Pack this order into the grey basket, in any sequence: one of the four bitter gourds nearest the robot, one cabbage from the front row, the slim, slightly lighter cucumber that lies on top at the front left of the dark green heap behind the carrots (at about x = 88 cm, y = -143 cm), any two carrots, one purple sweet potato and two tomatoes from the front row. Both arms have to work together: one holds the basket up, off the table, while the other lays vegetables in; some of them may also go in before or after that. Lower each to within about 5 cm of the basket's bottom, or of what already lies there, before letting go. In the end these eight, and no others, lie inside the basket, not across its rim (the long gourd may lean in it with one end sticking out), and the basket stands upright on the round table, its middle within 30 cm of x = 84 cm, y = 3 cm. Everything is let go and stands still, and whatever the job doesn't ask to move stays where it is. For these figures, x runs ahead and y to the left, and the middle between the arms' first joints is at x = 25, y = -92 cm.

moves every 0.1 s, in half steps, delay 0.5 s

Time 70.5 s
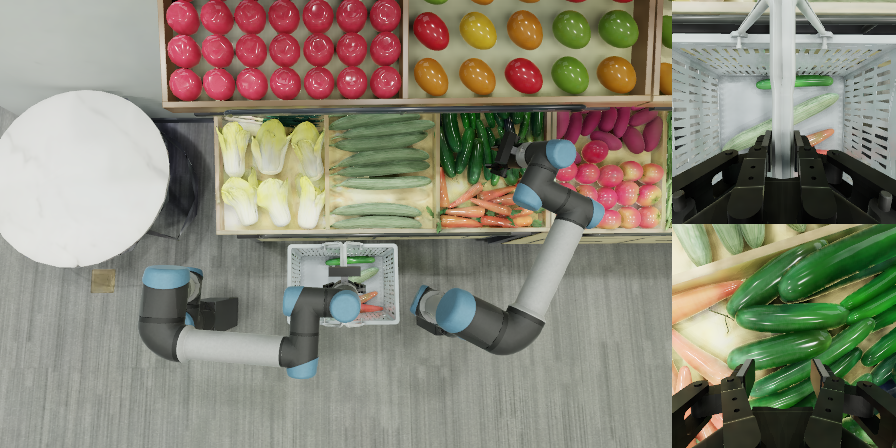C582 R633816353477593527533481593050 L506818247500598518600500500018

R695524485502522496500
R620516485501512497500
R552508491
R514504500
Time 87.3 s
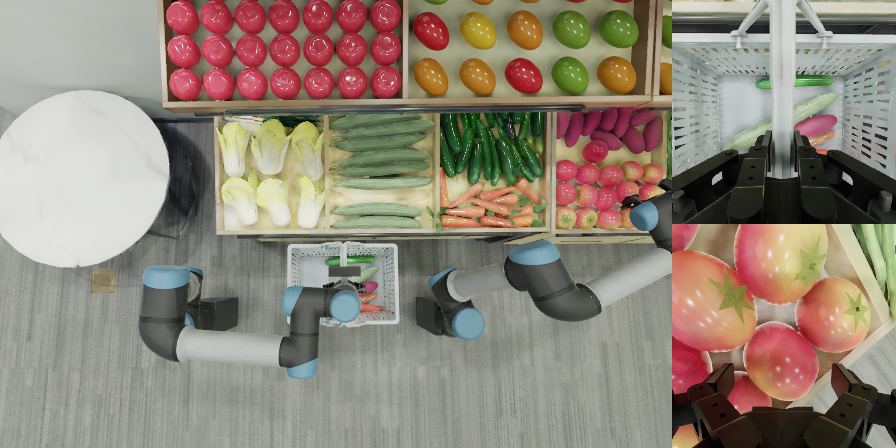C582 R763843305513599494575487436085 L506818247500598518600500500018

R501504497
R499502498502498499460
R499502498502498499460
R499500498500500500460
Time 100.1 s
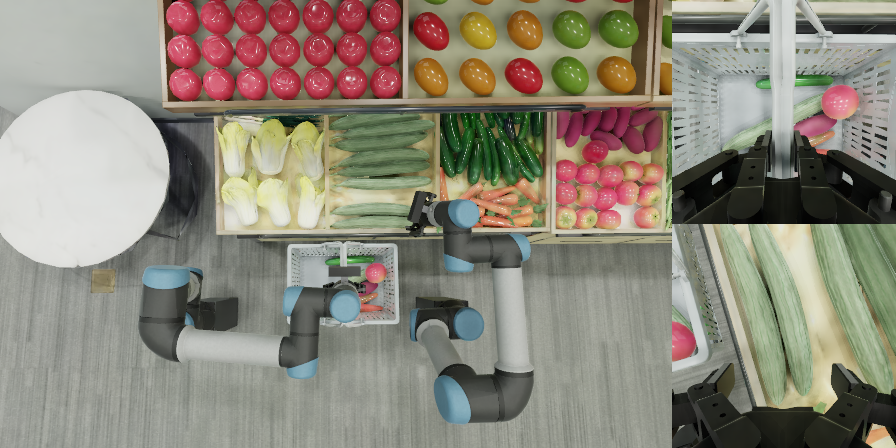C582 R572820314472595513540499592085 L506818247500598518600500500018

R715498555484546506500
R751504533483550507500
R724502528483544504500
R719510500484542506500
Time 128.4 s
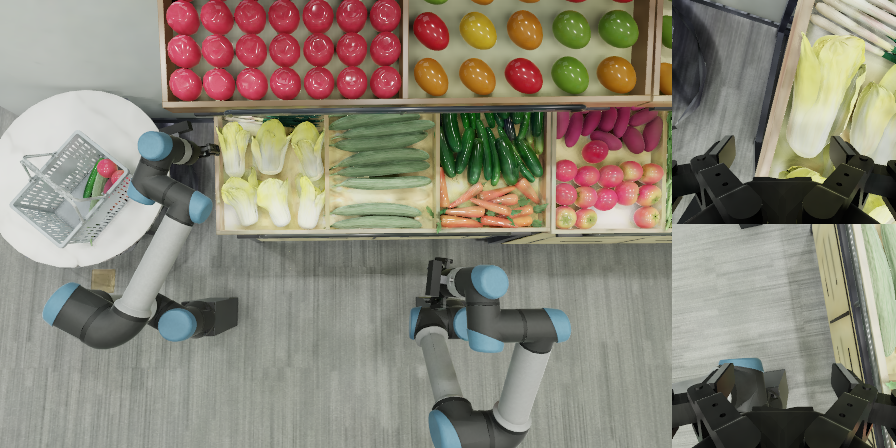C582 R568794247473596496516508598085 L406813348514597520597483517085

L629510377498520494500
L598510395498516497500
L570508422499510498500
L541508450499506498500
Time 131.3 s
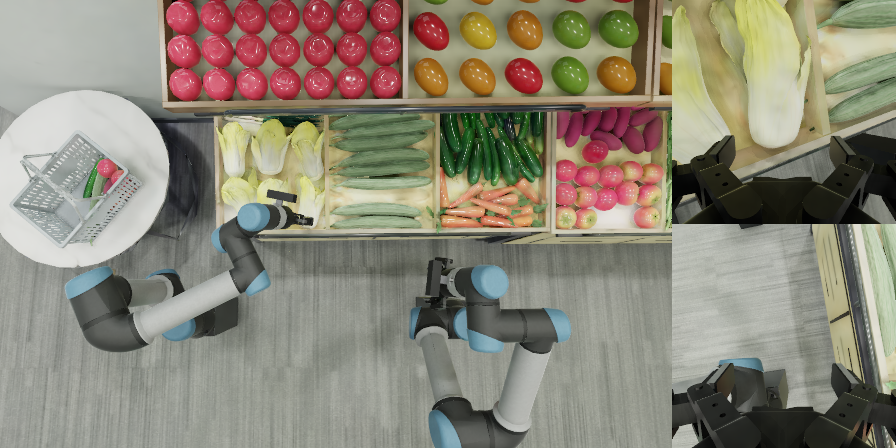C582 R568794247473596496516508598085 L470830303537592513591468473085

L505534504503506498500
L508538504503506498500
L509536506
L505524504
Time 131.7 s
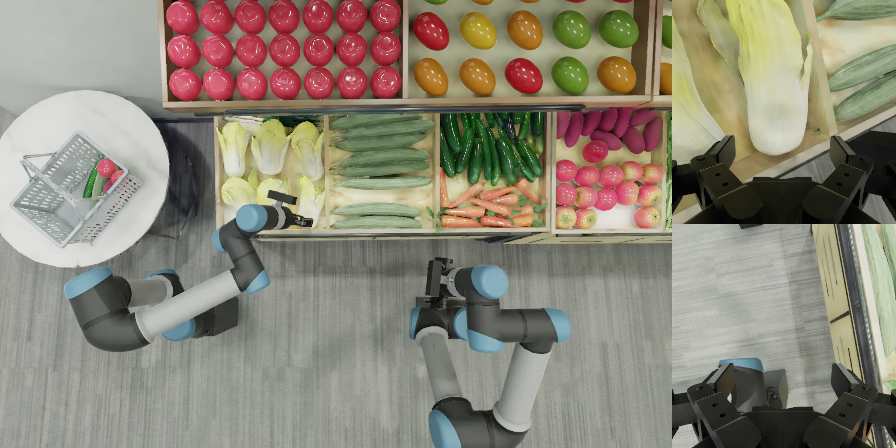C582 R568794247473596496516508598085 L471836304541590513588466466085

L508524504
L511528505
L513536505
L512536504500502500500
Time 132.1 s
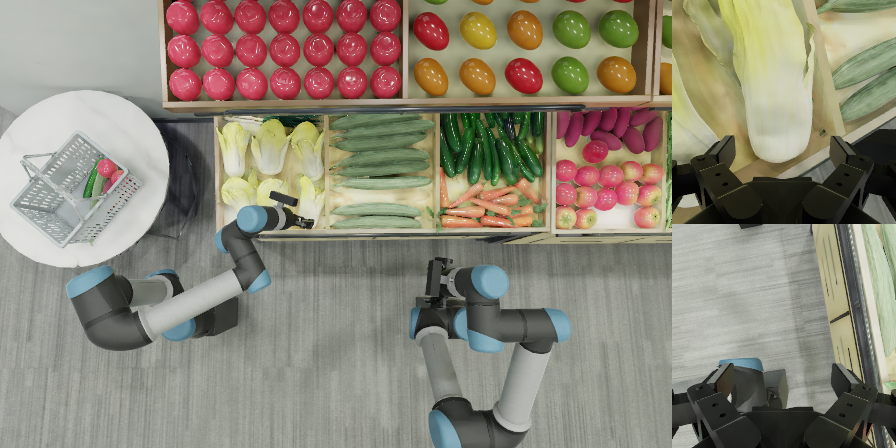C582 R568794247473596496516508598085 L472841304543589514586465462085

L500500500500500500500
L500500500
L494468494
L501490497
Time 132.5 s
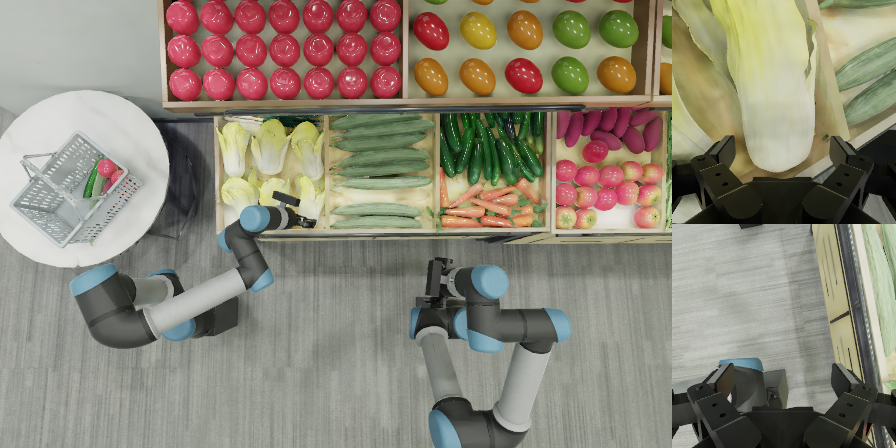C582 R568794247473596496516508598085 L474844305544589514585464462085

L500494500
hold
hold
L502500503501500504500
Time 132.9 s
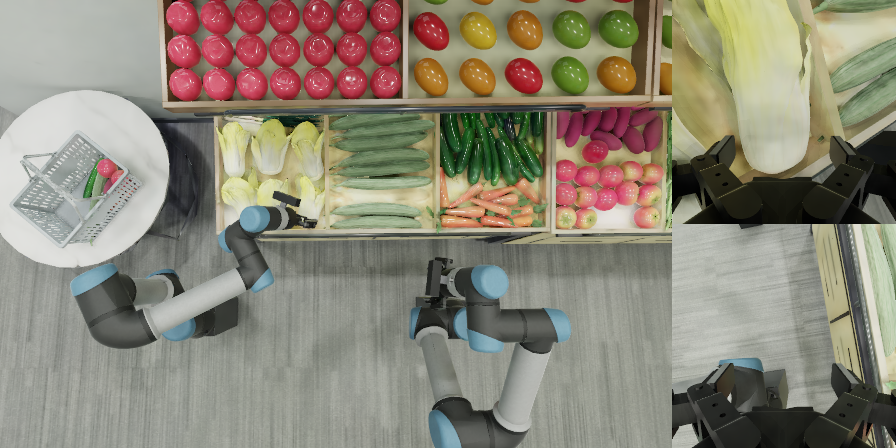C582 R568794247473596496516508598085 L474842305544589514585464462085

L503502505501498509500
L503502505499498510500
L502502503498498511500
L502504503499498513500
L504504502500498514500
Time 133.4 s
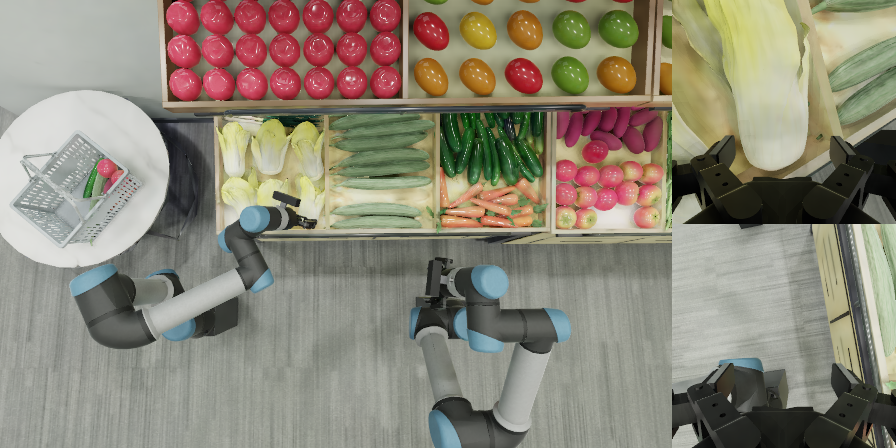C582 R568794247473596496516508598085 L474841305543589514585465462085

L505506504500498514500
L505504504499498513500
L503506505499498513500
L502504503499498513500
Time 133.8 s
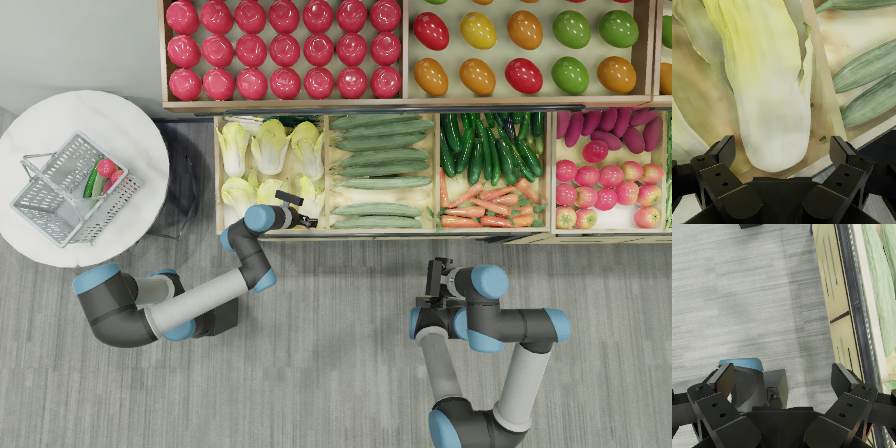C582 R568794247473596496516508598085 L474842305536592514588471463085

L504506502498498516500
L505504504500498514500
L504504502499498510500
L502504503
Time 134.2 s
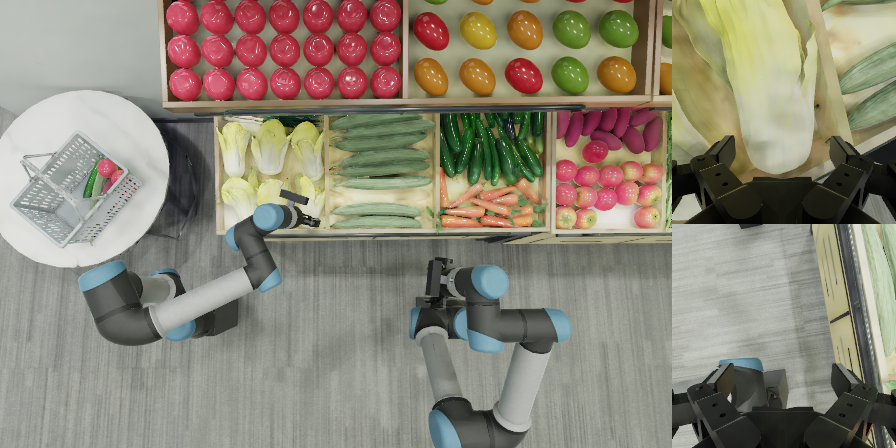C582 R568794247473596496516508598085 L474842306528595514591478464085

L503506501
L504506502499500503500
L504506502
L502508503501500504500
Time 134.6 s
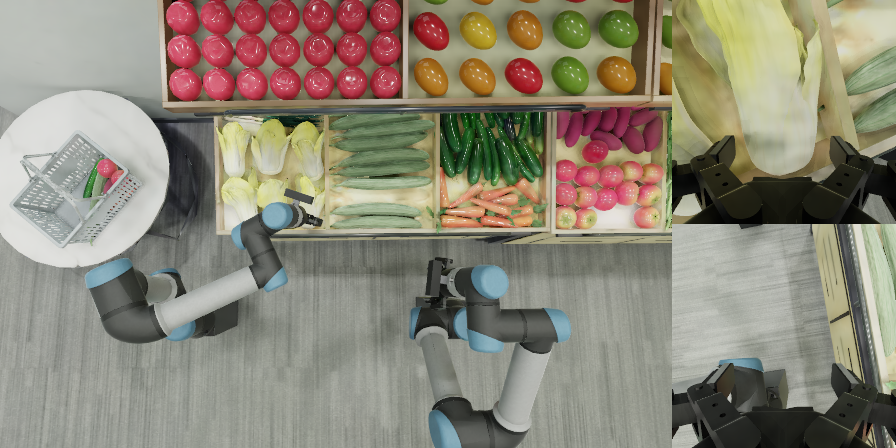C582 R568794247473596496516508598085 L475843306520597514593486465085

L503508501
L503506501
L503506501
L501508502499500503500
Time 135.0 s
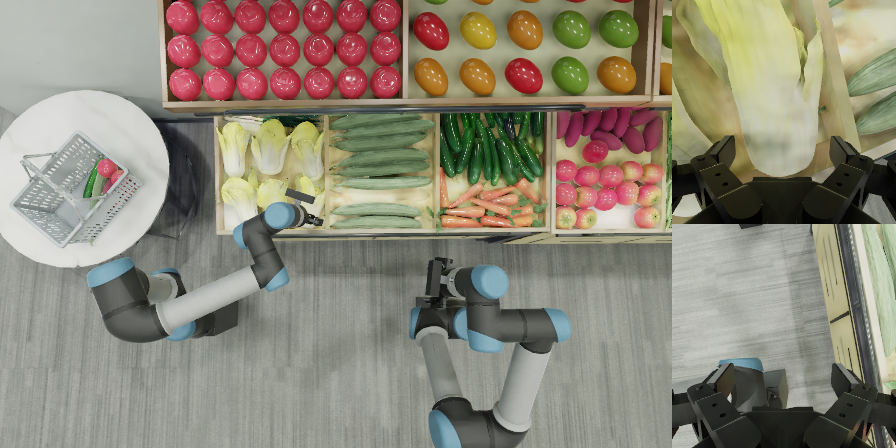C582 R568794247473596496516508598085 L475844306519597514593487466085

L501508502
L501508502
L504508502
L504510502
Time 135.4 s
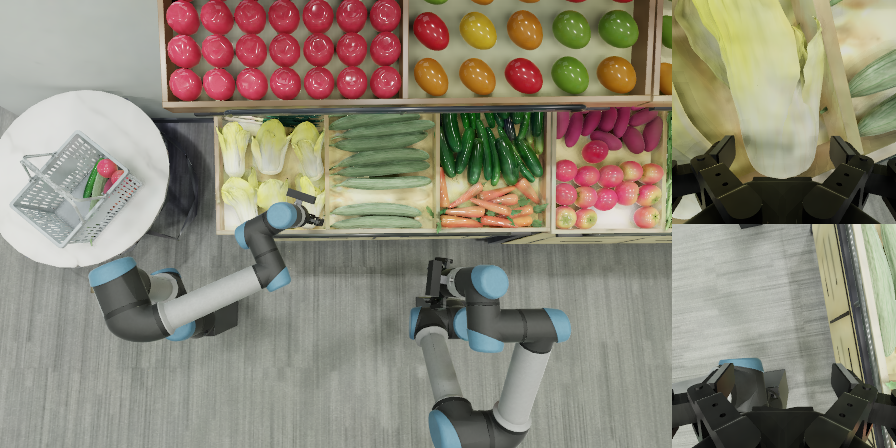C582 R568794247473596496516508598085 L475844307518597514593488466085

L503510501
L500508500
L500508500
L501510502
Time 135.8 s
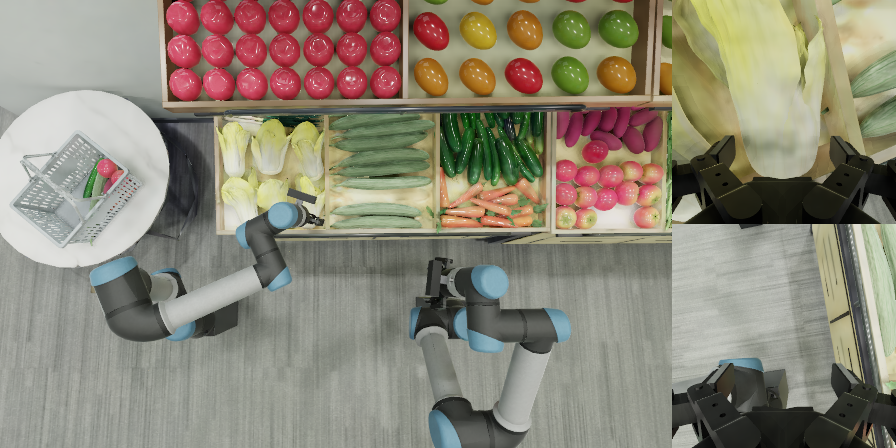C582 R568794247473596496516508598085 L475845307517598514593489466085

L501510502
L501512502
L500512500
L501512502
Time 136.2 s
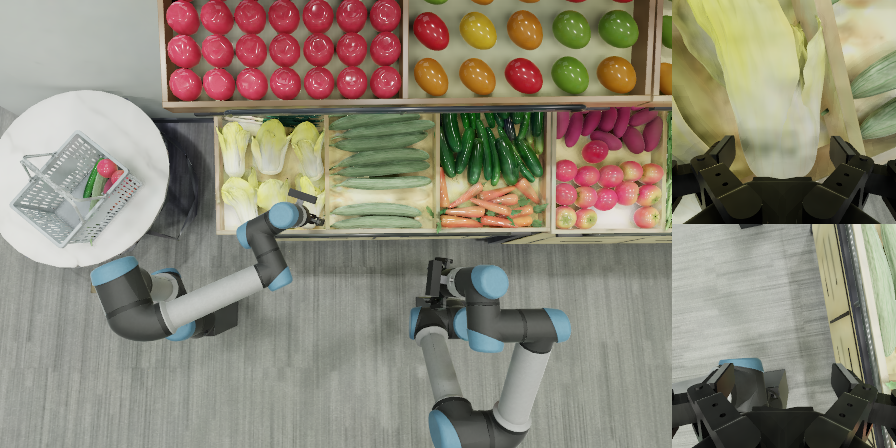C582 R568794247473596496516508598085 L476846307517597514593489466085

L498512501
L499510503
L500510500
L501508502
L501510502
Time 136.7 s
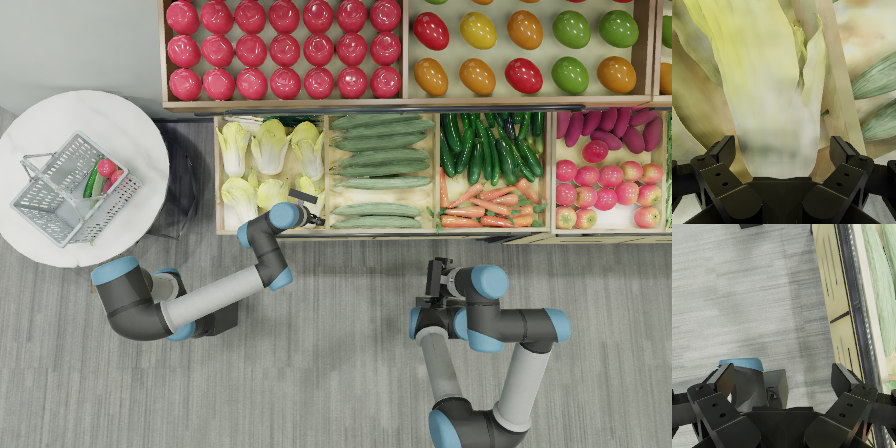C582 R568794247473596496516508598085 L476847307517597514593489466085

L501510502
L501510502
L499510503
L499512503
